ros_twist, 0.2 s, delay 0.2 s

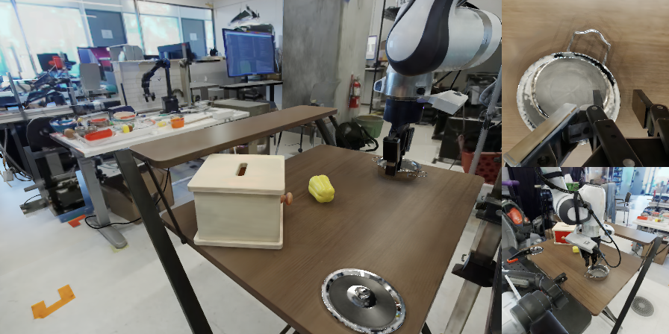R 542 -83 35, -1 0 -100, -8 100 0, 36. Camera 342 559 287, 69 -62 -37, -68 -73 -4

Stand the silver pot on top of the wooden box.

twist: {linear: {x: -0.001, y: 0.001, z: -0.006}, angular: {x: 0.00, y: 0.00, z: 0.00}}
gripper: {position: 0.036}
